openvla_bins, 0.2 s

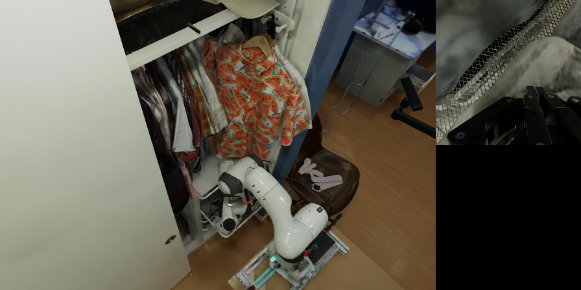R 73 441 1802, 3 7 100, 100 6 -4, 5. Camera 1409, 0 -58 -81

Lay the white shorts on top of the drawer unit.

131 120 111 128 128 128 0
